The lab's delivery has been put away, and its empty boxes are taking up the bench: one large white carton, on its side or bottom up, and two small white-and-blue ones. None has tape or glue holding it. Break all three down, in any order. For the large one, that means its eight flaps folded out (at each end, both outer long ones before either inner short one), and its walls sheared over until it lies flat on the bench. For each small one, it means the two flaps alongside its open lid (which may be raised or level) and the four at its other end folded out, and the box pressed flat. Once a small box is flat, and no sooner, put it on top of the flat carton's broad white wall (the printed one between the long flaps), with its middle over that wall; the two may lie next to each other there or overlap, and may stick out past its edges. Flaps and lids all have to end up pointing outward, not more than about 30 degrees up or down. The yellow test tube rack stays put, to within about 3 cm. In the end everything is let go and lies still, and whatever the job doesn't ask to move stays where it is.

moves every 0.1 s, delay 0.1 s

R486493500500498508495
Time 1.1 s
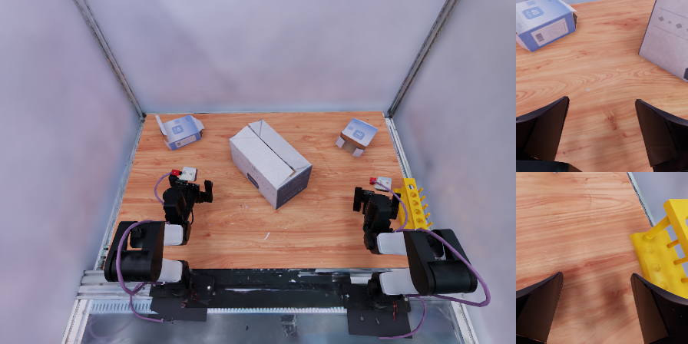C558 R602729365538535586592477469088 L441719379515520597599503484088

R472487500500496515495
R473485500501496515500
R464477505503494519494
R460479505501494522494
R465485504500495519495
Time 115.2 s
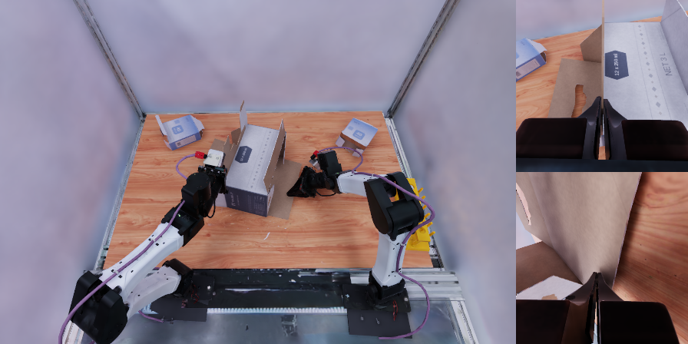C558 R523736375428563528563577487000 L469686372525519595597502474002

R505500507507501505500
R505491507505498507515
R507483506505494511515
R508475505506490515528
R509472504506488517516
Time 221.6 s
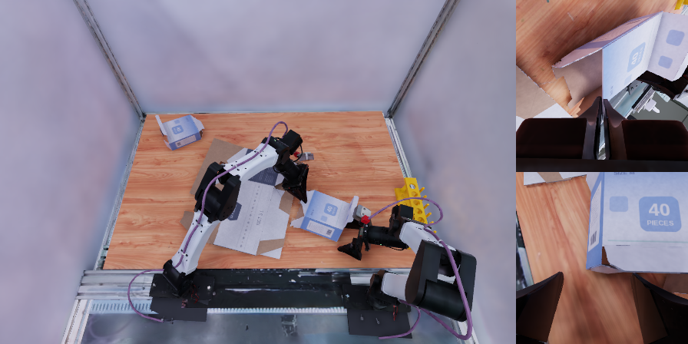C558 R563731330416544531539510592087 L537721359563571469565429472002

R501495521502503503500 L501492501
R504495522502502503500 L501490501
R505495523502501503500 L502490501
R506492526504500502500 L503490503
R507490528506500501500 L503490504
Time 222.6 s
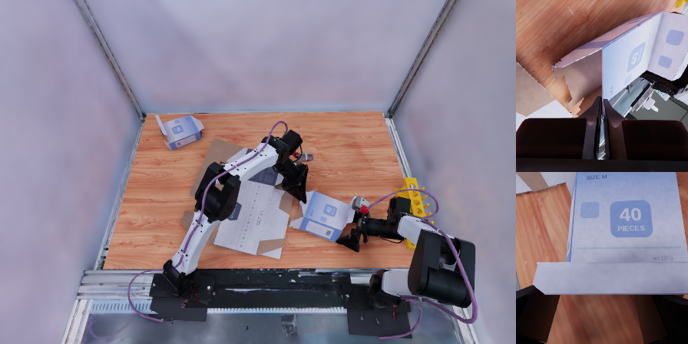C558 R564731337416544532541514590087 L537720359563571468566430473002

R505492522506500501500 L502497502
R503492518506499501500
R502493515506499501500 L499502499
R502493515506499501500 L499502499
R502493515506499501500 L499502499
R502493515506499501500 L499502499
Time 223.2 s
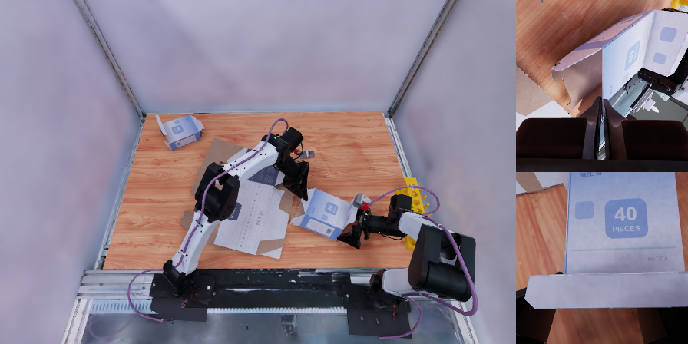C558 R566731339416544532542514590087 L537718360564571469565429472002

R502493514506499501500 L500502499
R502494511506500501500 L500502498
R501495508505500501500 L500502498
R501497505503500500500 L500501497
R500499503 L500501497
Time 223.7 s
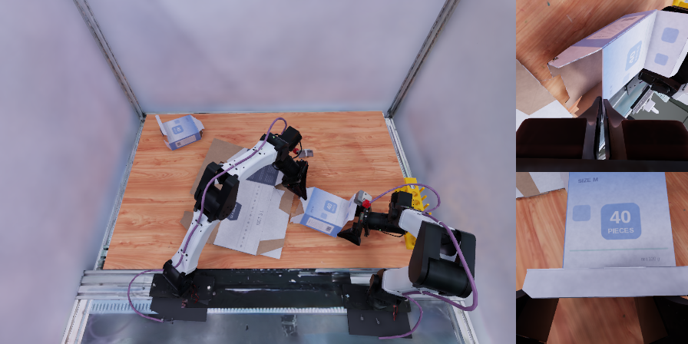C558 R566730342415541533541512591087 L537718361564571470565429472002

R501500502 L501501497
L501501497
L501501497
L500501497
L500501497
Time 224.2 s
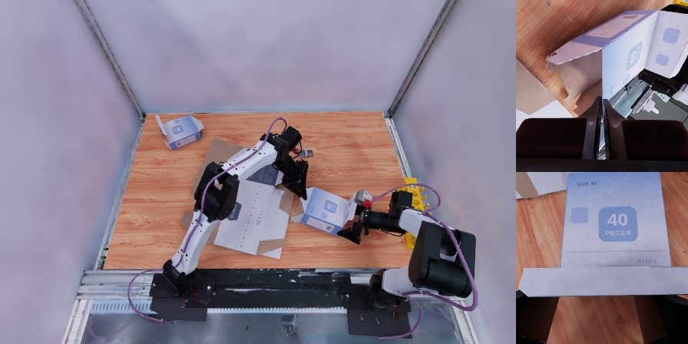C558 R566729343415540534541510591087 L537718361564571470565430472002

L492501502499502500498
L484501506499504500498
R493503497499495504487 L476501511499506500498
R486505494498490508487 L472501514499507500498
R486505493498491509490 L476503513499505500498
R481503487496489511486 L477505512499504500498
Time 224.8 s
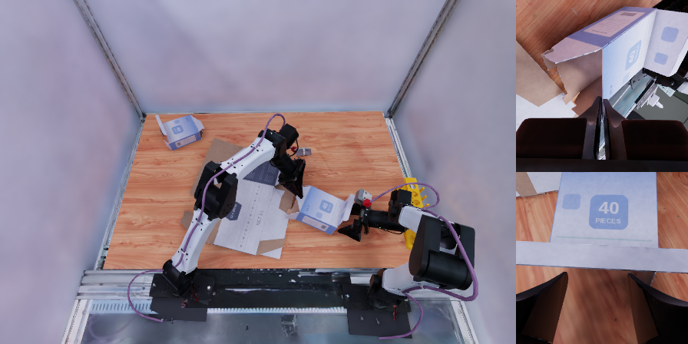C558 R566730344413539531537509592075 L532718362562571467564430469002

R478500484497489512487 L481504510499504499498
R477499485496488513490 L483502512500504499498
R480499484495491512500 L486502513500503498498
R482497484495492511486 L489502511
R483495484495493510486 L492502508
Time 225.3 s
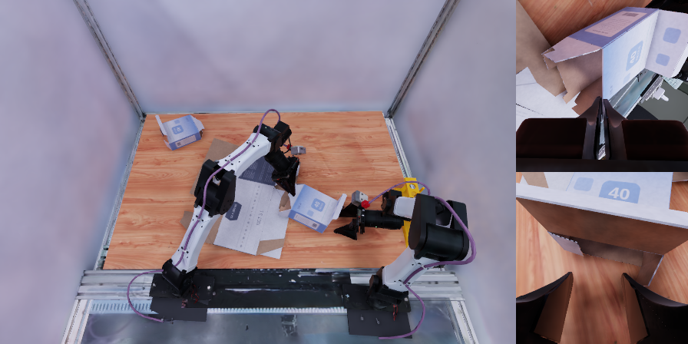C558 R561733343407531521525512596061 L526718364560571464563430466002

R482495485494492510490 L496502507
R482497484493492510500 L498502507
R482497483493492511500 L498502508
R485496483493494509500 L499502508
R488494484493496507500 L499502508
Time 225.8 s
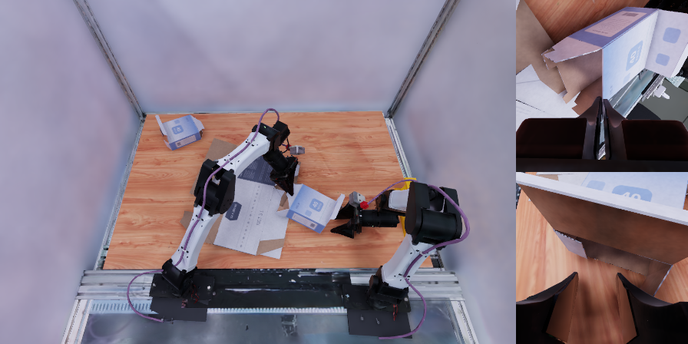C558 R558734343403523512515513598049 L525718365560571463562430466002

R491493484493498505500 L499501506
R492494485493499504500 L499500504
R492494487492499504500
R493495487492499504500
R494496488492499503500
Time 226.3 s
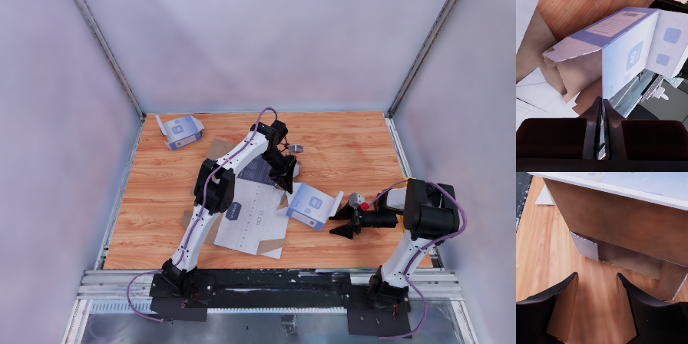C558 R556733341403520510513513598049 L525719366561570463562429466002

R496497490493500502500
R497499494495500501500
R498500496497500501500
R499500496
R500500497
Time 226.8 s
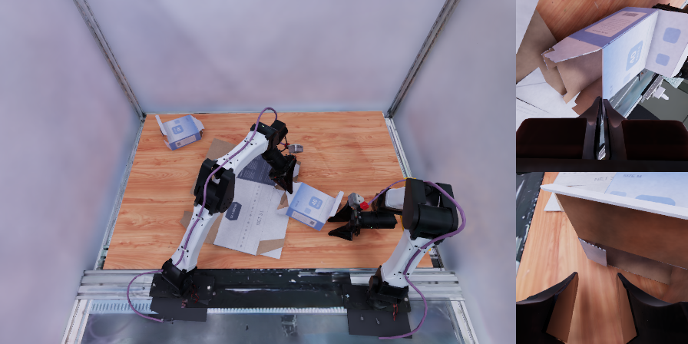C558 R555732339402519508511518598049 L525718367561570463562429466002

R500501497
R500502499
R501502500
R501501501
hold
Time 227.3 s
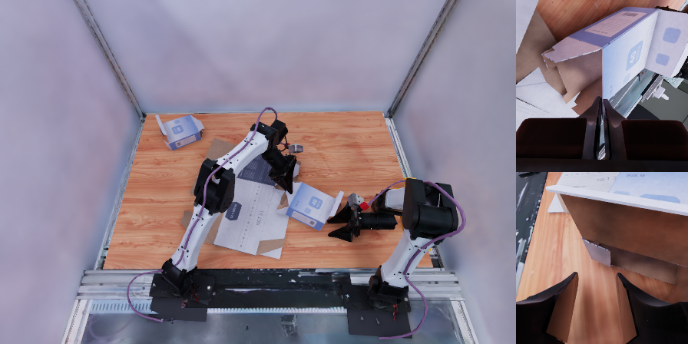C558 R555732338402518508511520597049 L525718367561570464562429466002

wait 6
R492500502500500500500
R484499502499501501500
R476498502
R472493506500501502500
R481494512
R489494516
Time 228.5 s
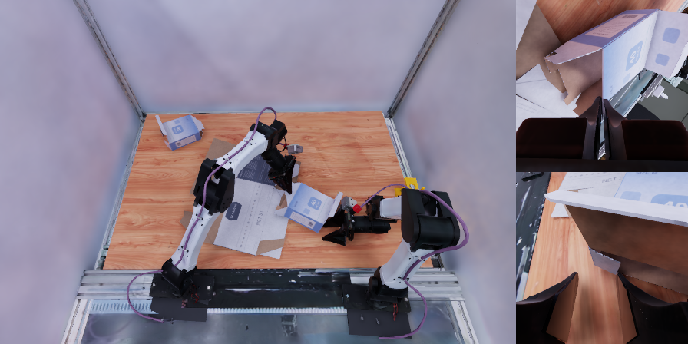C558 R549733335402518508512524596049 L524718366560571463563429467002

R493493512 L504501499
R493492506505499501500 L505501497
R493493503506498500500 L505501496
R493493503507498499500 L504501495
R498493500507498500500 L504501496
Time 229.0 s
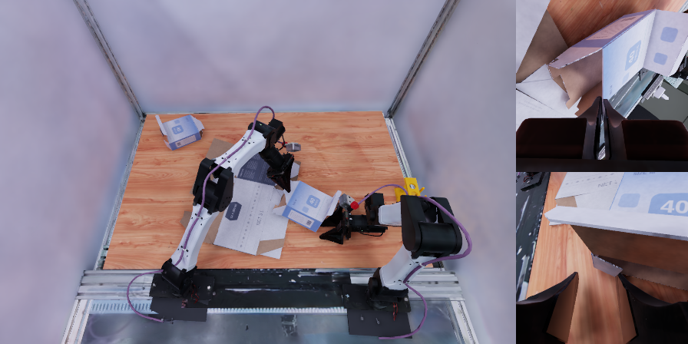C558 R547733337402517510515529595048 L523718368561571464562429466002

R502493496507497500500 L504501496
R502493497507497500500 L504501496
R504493496506498500500 L503501497
R505494497505498501500
R505495497505498501500 L498501501
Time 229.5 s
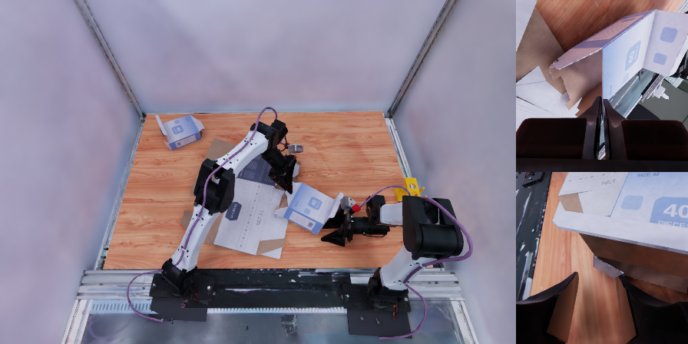C558 R549732334402518509514527595048 L525718366560571463562429466002

R504495499505498501500 L497501503
R503495497505498501500 L495500503
R503494495504499500500 L494499503
R504495494 L494498504
R503495494 L494499504
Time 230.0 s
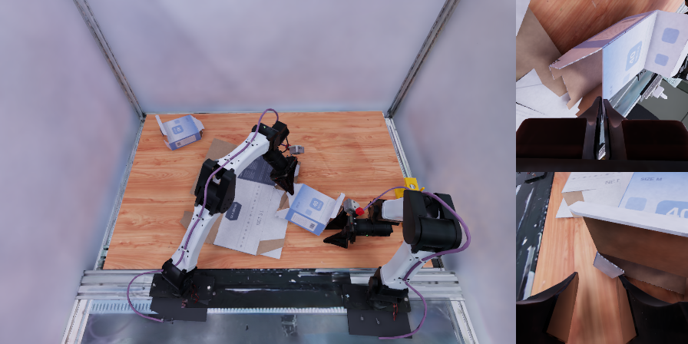C558 R550732333402517509513523596048 L526719365561570463562429467002

R502496495 L495499503
R501497497 L496499502
R500498498 L496499502
L497499503
L497499503
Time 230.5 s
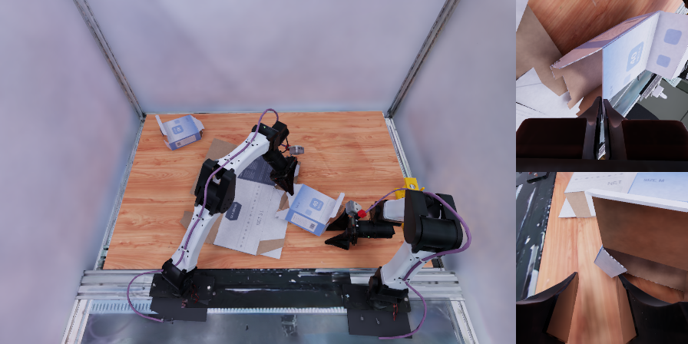C558 R551731332402517509513522597048 L526719365561570462562429467002

L497499503
L498499502
hold
hold
hold
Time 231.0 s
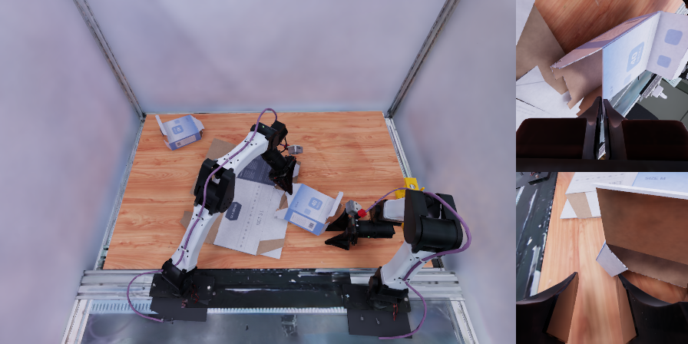C558 R551731331402516509512523596048 L525719366561570462562429467002

hold
R494498505494504499489
R488495510487508499489
R482492513482512499481
R479491518477515499488
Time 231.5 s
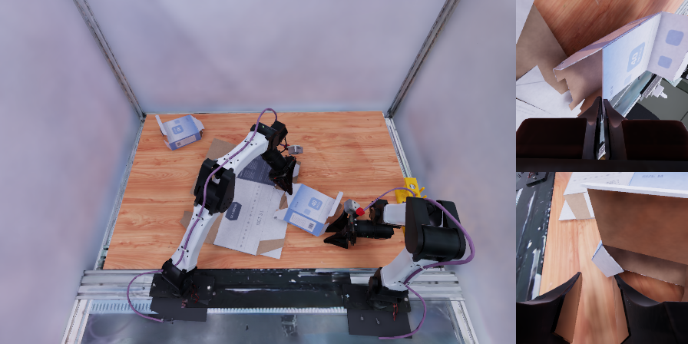C558 R550730332402519511515527595037 L525719366561570462562429467002

R483493518479513500491 L501499501
R486493515483512501500 L502499501
R490491515490509502490 L502499501
R494489515497507502491 L502498500
R495489513501506501487 L503497499
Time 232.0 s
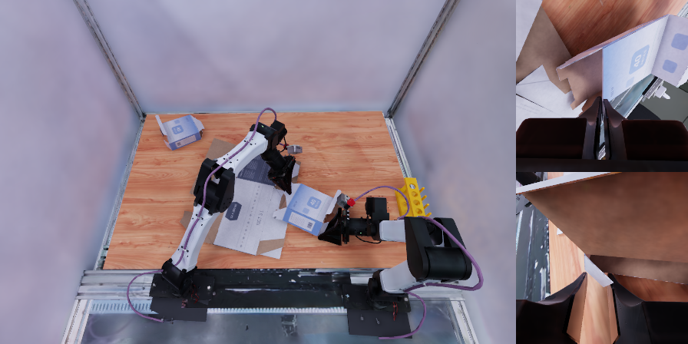C558 R546731333404524517526547584023 L523720367560571463563430466002

R495491507503506499492 L505496497
R495491504504507498490 L505496495
R496490504506508497494 L505496495
R496491504505509497489 L505496495
R497492504505510497494 L504496495
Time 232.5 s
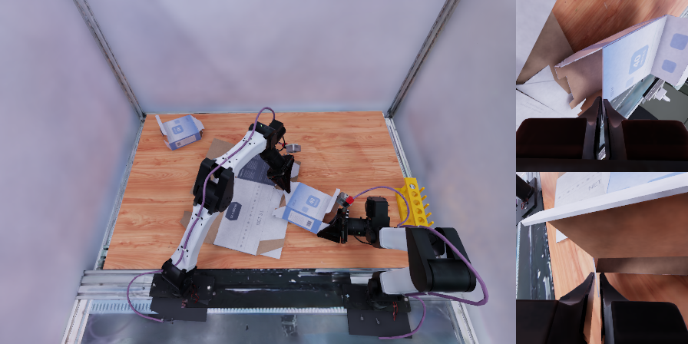C558 R545729333407527523534550580005 L523720368560572464564430466002

R498495504504508498500 L502497497
R498495506505505499500 L501497498
R498495508505502500518 L501497499
R498495508506501500518 L501497499
R510495502508501498517 L501497499
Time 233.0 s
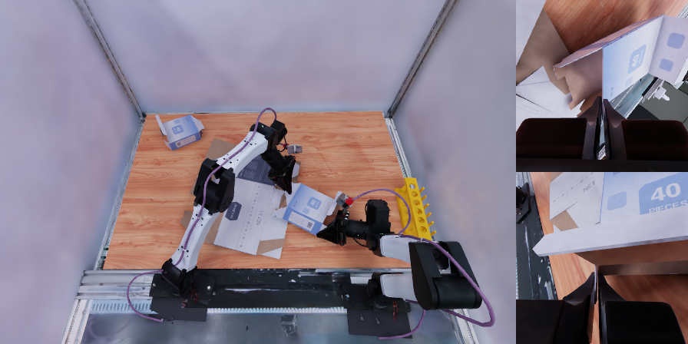C558 R544729333409530529541550576011 L524719366560571463563429467002

R519494497509501497500 L498500502
R525494493509501496500 L496501504
R519495492507499497500 L496502504
R513497489505496498500 L496501504
R509497488504495499500 L496501504
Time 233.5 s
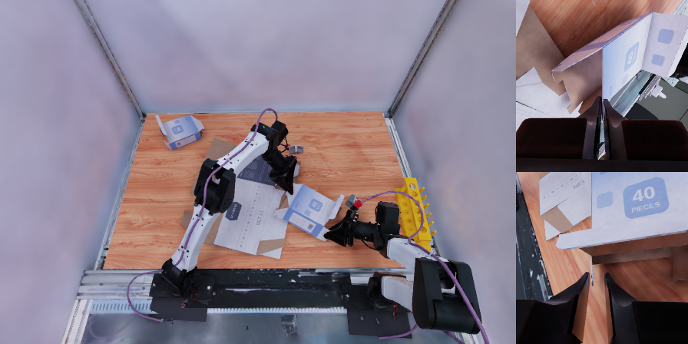C558 R551728332412533535547543577020 L525718366561569462561428468002

R511496490505496500500 L497501503
R510493493506497500500 L497502502
R508493494506496501500 L497502501
R506492494506496501500 L497503501
R506492495506496501500 L498502501
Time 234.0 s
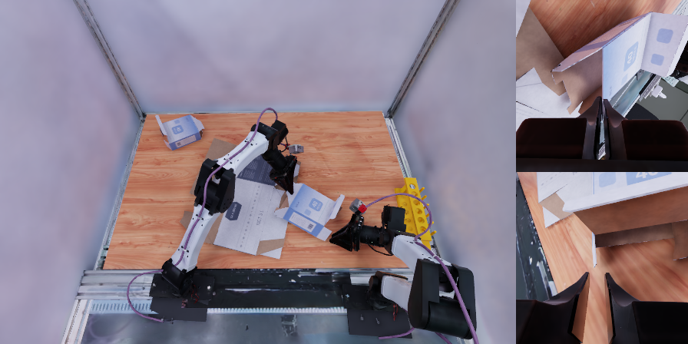C558 R556729329413536534548541578020 L525718366562569462561428467002

R506492495505497501500 L498502501
R504493497505497502500 L498502501
R501494498504498503500 L499501501
R498494500504498504500
R498493501504498504500
